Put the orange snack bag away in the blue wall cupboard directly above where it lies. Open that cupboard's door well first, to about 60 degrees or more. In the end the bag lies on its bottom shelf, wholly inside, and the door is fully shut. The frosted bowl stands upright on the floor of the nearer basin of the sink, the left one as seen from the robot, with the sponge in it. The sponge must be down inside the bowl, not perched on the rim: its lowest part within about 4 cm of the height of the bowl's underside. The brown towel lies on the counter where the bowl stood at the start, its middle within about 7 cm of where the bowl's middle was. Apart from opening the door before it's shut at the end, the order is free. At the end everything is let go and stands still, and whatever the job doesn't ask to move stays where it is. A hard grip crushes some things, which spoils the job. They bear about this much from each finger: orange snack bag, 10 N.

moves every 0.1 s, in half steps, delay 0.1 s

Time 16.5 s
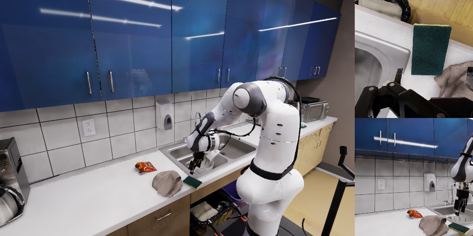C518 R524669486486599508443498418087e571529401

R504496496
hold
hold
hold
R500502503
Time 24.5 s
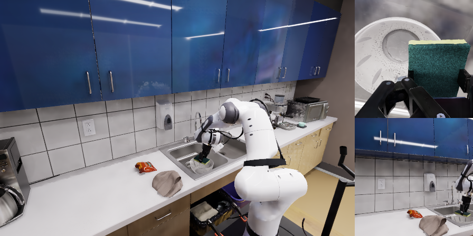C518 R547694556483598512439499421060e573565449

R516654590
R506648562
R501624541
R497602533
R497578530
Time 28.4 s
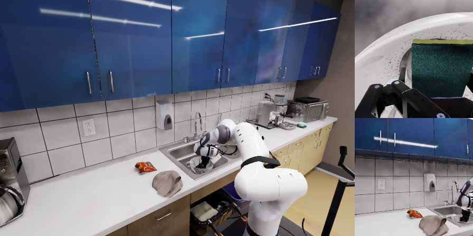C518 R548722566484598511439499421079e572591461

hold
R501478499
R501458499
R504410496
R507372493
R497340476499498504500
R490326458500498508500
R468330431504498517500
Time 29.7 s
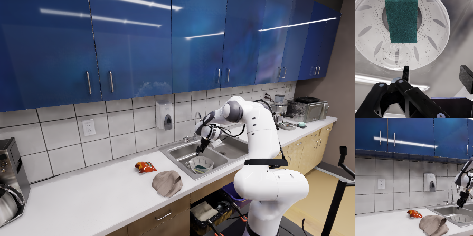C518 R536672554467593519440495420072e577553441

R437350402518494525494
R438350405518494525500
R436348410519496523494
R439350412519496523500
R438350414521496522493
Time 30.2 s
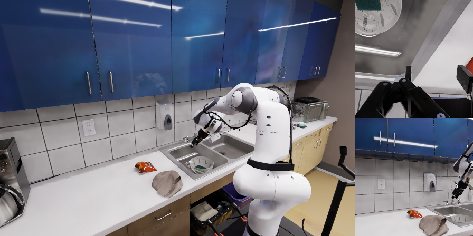C518 R522645537451584526443492418062e578537420

R435348414519496520500
R431348413518494522493
R428344413518494522500
R425344413518494522493
R422344413519494520500
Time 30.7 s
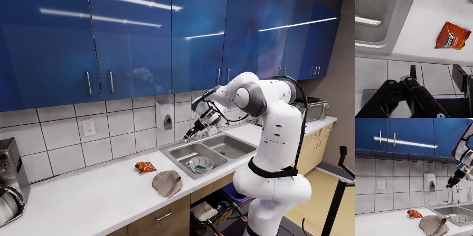C518 R509619522440573533444492418054e572529395

R417346413518494519493
R415348412518496519500
R414348413517498520493
R412348412515498522500
R411348414514498521493
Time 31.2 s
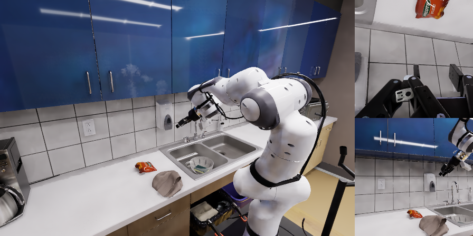C518 R494593506433563539446494416043e569529370

R408350414514498521495
R405352417512498519493
R403354417512498519500
R396354421512500519500
R389350426512500519500
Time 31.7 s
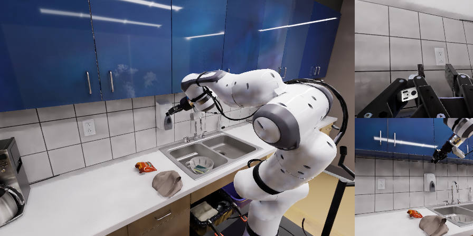C518 R479569489427553543446495416035e569533353

R382350431512502519500
R378350432514502518500
R374354437513504515500
R370358438512504514500
R364360444513506512500
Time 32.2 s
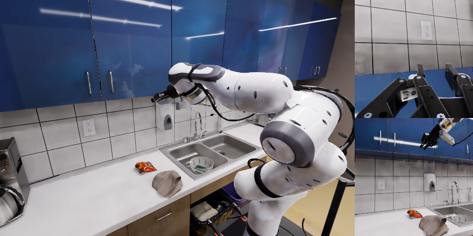C518 R460545473423542548445496417035e567537344

R360362451512506511500
R357372464510508509500
R356380474510508509500
R365400491510508507500
R376416503509508505500
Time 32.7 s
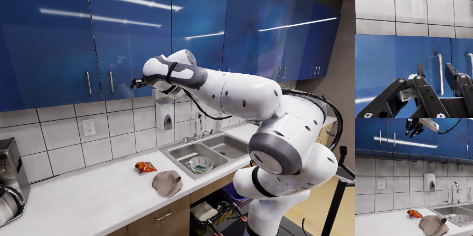C518 R437528463425537556440499420035e558540344

R402432513506506505500
R422440518503506506500
R447448514503502506500
R462452509
R473458503
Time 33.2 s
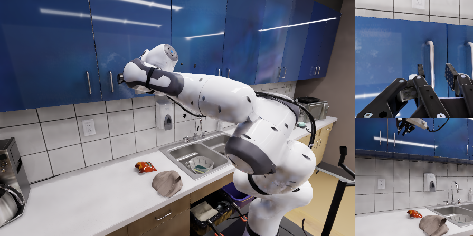C518 R426524465428535560436501423035e548542347

R477460501
R479464500
R480464501
R480468501
R483474498
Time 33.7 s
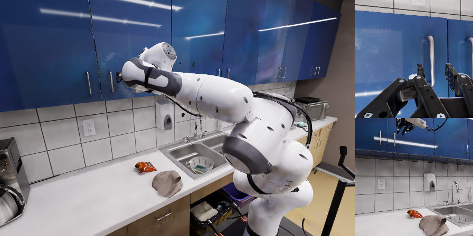C518 R425521465428534561436501423035e546542349

R487484496
R493492496
R497498497
hold
R501504499
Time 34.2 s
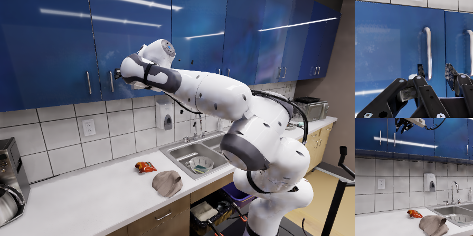C518 R423518465427533559437500422035e546542350

R500504497
R501504496
R503504497
R503502497
R504502498
R504502498
R503502500
R504502501
R504502501
R504502501
R504502501
R504502501
R504502501
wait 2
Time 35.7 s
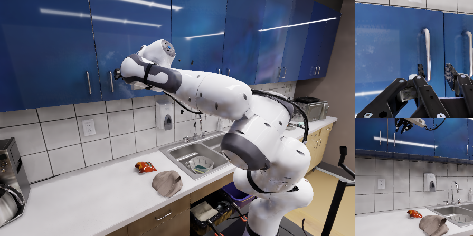C518 R423519465427534559437500422035e546541351

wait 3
R486504512
R473510521
R451520539
R432522554
R426514557
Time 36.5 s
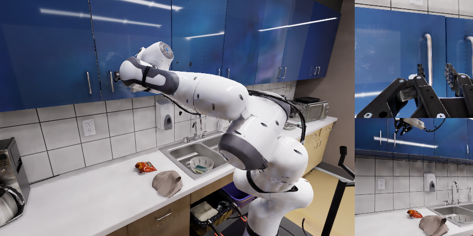C518 R420524468428535560437502422035e543542353

R429504554500498506500
R441490541498498509500
R450482528498498509500
R464474516498496509500
R473472505498496509500
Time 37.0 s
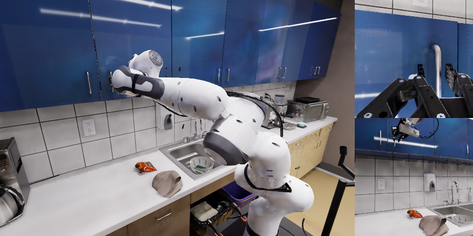C518 R412529476429536561436504423035e536544360

R480472501496498510465
R483474498496498510465
R484476499498498509468
R486478501496498507478
R490480505497498506487
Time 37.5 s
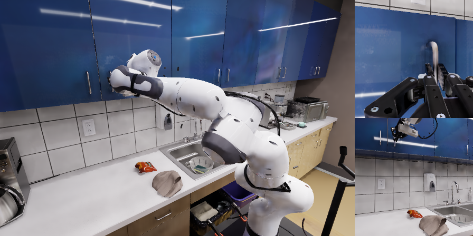C518 R410527475428535560437503422008e535544361

R500500500500500500500
hold
R501500499
R501500499500500500514
R500500500500500500515
R499500501500500500515
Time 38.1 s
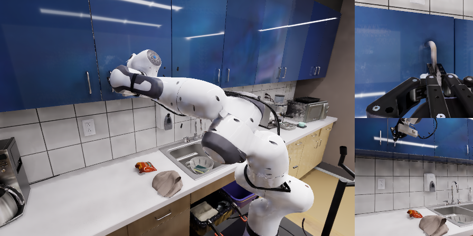C518 R410528475428535560437503422017e535544362

R497500503500500500506
R495498506
R495498506
R493498505
R494496503
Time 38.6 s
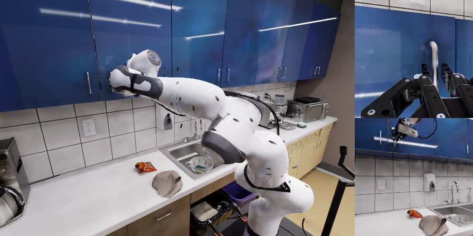C518 R410528476428535560437503422024e535544362

R494496500
R496496499500500500477
R496498499500500500477
R496498499500500500480
R497500500500500500489
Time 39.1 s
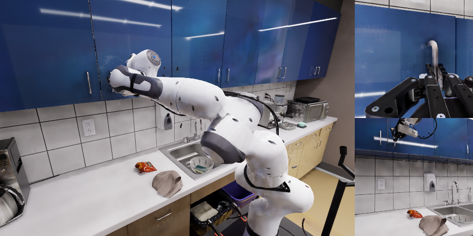C518 R409527476428535560437503422009e535544362

R500500503500500500492
R500500503500500500492
R500500503500500500492
R500500503
R500500503
R500500503
R500500503
R508500491499498501492
R517500478499496501492
R542498451499490501492
R564498426499484501492
R590498404499480504492
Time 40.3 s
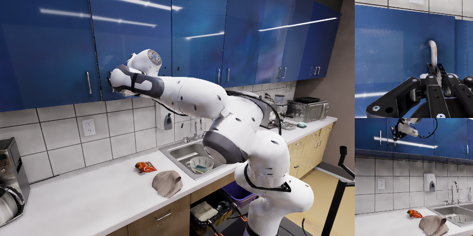C518 R414527470426536557440503420009e543541358

R608496393499476504492
R621496394499474507492
R628494398499474507492
R636494407500474508492
R642494413499476507492
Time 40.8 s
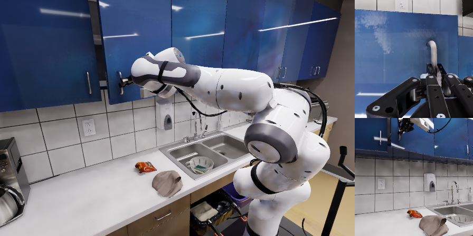C518 R431527455418536545452501412008e563537348

R653492418500478506492
R662492423500480506492
R671492431500480506492
R678490438502480507492
R683490450500478508492
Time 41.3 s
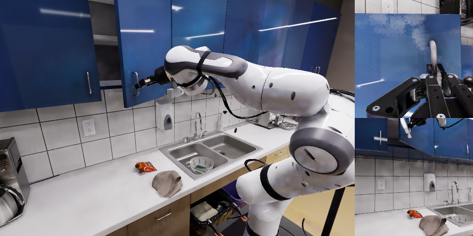C518 R454527443413537532466501406009e585540339

R684490459500478508492
R683490472499478510492
R680488483500478508492
R678488494502478510492
R674488505502478510492
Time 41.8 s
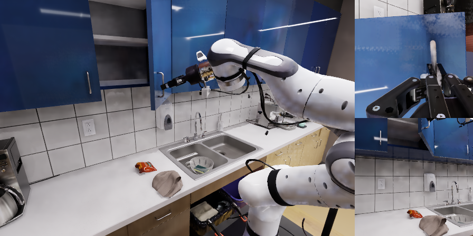C518 R484527438409538519480501402009e601547331

R668488515501478511492
R661486522499478510492
R639486526499478510492
R619486527500480508492
R584486520500482508492
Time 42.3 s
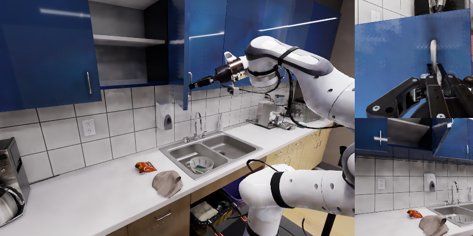C518 R513527442407536509490501400009e612551332

R557486514499484507492
R527488503499486507531
R511488497499486504531
R501488493499488504530
R500496492499488504521
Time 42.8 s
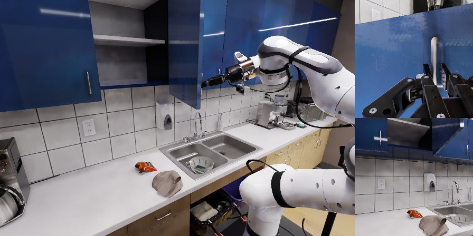C518 R521525445407535508492501400028e615551334

R497504492497488503512
R495506493497488503500
R497506494497490503500
R499504499497492503500
hold
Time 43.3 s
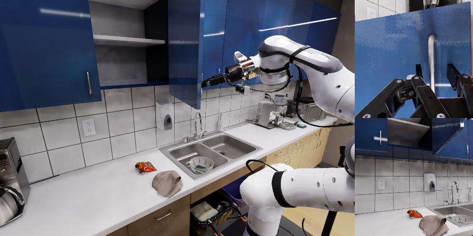C518 R520525444406534503497500400040e616551336

hold
R500496497
R500496497
R500496497
hold
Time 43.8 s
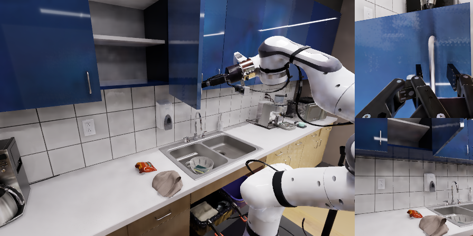C518 R520525444406534502498500400040e617550337

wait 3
R518494498
R540486498
R559510527499518499500
R573538556497536497500
R563586585495554493509
R546624601494568492509
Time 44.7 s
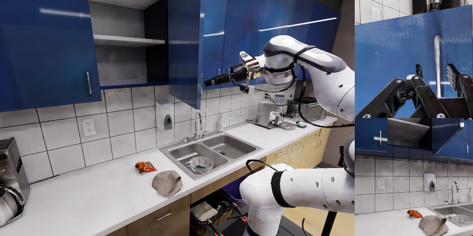C518 R530528453407533516483499401045e612552332

R519656598494574489513
R500674592495578485506
R482680576498576485510
R473678565501572484506
R464678551502568483510
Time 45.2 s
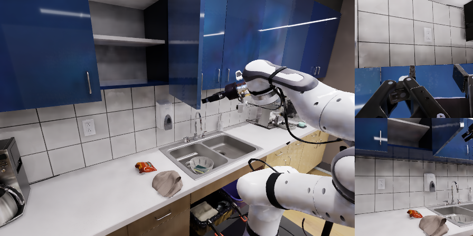C518 R527554469423542549446500416061e601554324

R461674543503564481505
R452666535505558480509
R446660535506552478505
R439648534505544477509
R431638534503538479500e392422577
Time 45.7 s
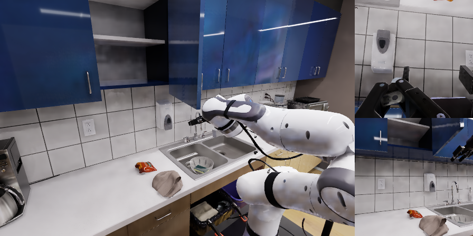C518 R515585474450549571422510438072e587552324

R428626535502532480507
R425614537503530481500
R420602541503526481508
R413596539505522483500
R407590540506520481507
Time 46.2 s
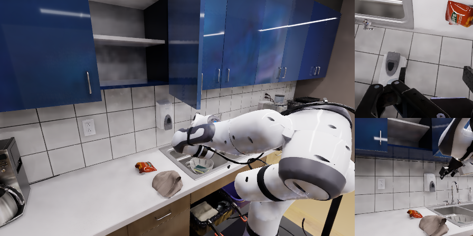C518 R500610477469556577416522451083e564546333

R404586540508518480500e322588500
R397588542509514476500
R393594543507512471500
R388598549508510467500
R385600555510508466500
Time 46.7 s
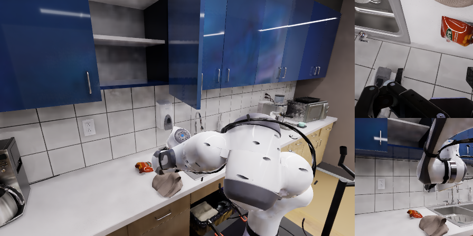C518 R478630481481562577416531455087e535559338

R383600564511506461500
R382600571511504461500
R376596579511500461500
R372594587510496463500
R374588591508492464500
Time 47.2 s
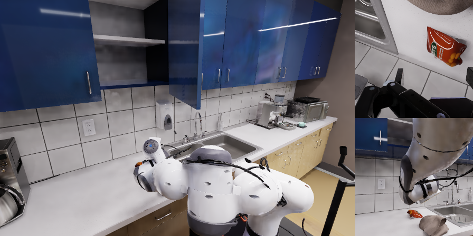C518 R455650490494565575425547453087e515582344

R377584594504490466500
R392570586504490471500
R404560575503490476500
R426544560505492480500
R441534544505494486500
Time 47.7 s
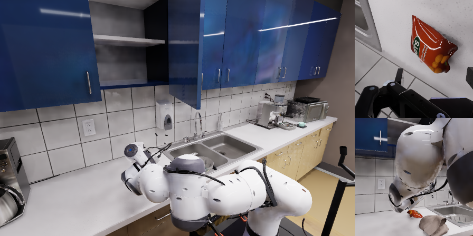C518 R437662502500568574437557447087e504596359

R463522529507496490500
R478514518507498493500
R489508512507500495500
R493504510506500497500
R496502510506500497500
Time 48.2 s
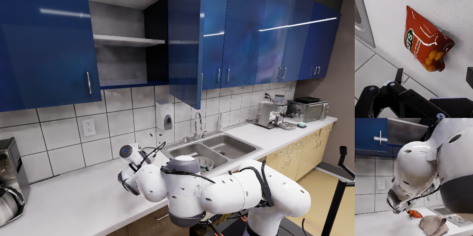C518 R433665504501568574440559446087e502601365

R498502511506500497500
R499502510506502497500
R498502509
R499500504
hold
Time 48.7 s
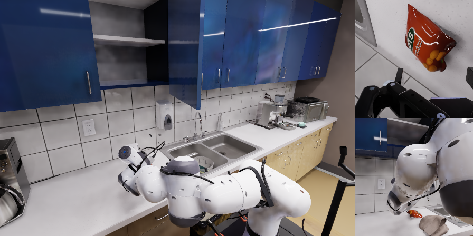C518 R432666506502566575441561448087e502601366

R501496501
R501494501
R501492501
R500494500
hold
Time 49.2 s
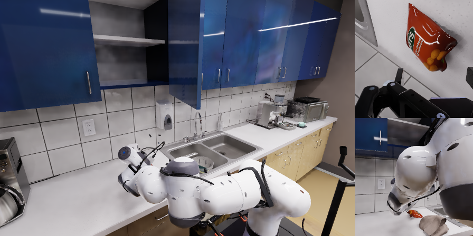C518 R432665506502566575441561448087e501602366

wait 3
R492512515
R483522531500504500500
R474542555500506500500
R468558577500508500500
R473572586
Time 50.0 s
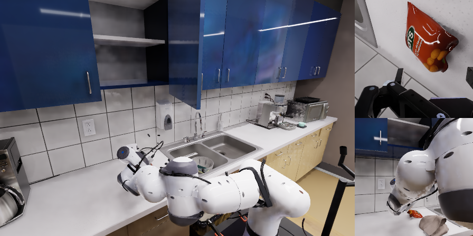C518 R431668511505566575439562450087e501606372

R479582589e495546612
R484578574e500534600
R483568560
R478546545499496507500
R475532534500496508500
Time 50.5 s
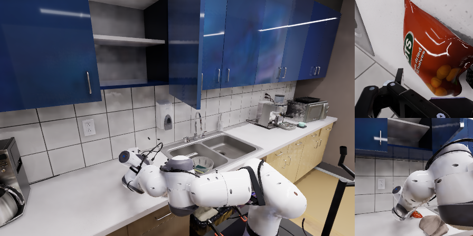C518 R432682524509566575440563452087e500613387

R474518520500494508500
R474508511502494507500e501494525
R476502505500494506500e501488517
R479498502499496507500
R479496500498496509500
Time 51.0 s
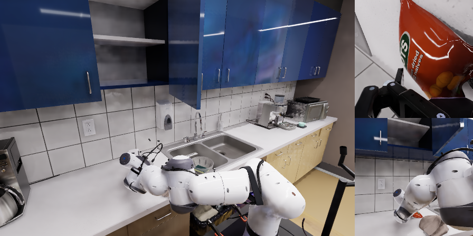C518 R431685527509564576440564452087e501615392

R482498499496496507500
R486498498496498507500
R491496498496498504500
R496496499
R499496499
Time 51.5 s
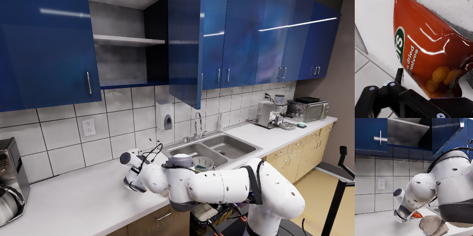C518 R428685527505566575438561451086e501614393

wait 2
R503502500
R504502501
R504502501
R504500501
hold
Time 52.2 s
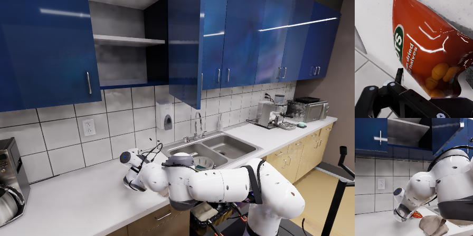C518 R428684527505566575438561450086e501613393

hold
hold
hold
hold
R503500500500500500470
R503500500500500500470
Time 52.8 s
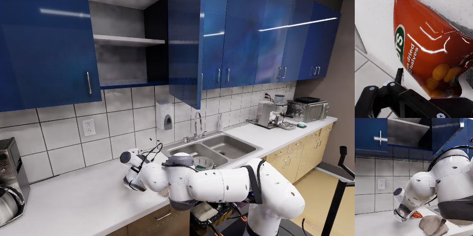C518 R428685527505566575439561450084e501613393

R501500499500500500473
R499500499501500501483
R499500499501500501493
Re500488503
Re500488503
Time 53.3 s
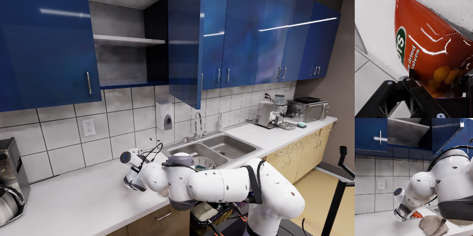C518 R429684527505566575439562450057e501613393

hold
hold
R500500497497504503506
R500500497497502503506
R501500499497502500496
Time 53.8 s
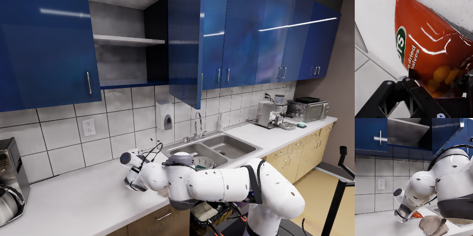C518 R428685527505565576439562451063e500612393

R501498501499502499494
R500498503500500500495
Re502490507
Re500492506
hold
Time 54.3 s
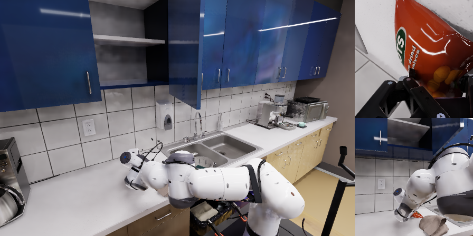C518 R429685527505566575439562451057e500611394

hold
R500500500500500500506
R500500500500500500506
R500500500500500500496
R499500501500500500493
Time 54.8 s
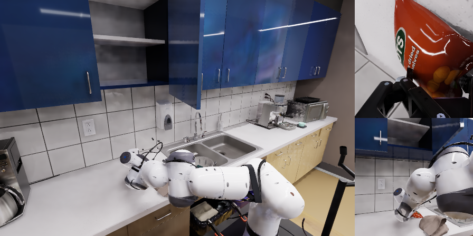C518 R429685527505566575438561450061e501610394

hold
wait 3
R498482496
R500466492
R503438470
R508414450
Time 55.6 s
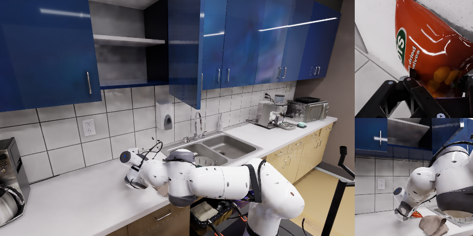C518 R428682527505566575438560451056e500608392

R514410437
R518412433
R524432444500500494500
R529448459501500493500
R530466476501500493500
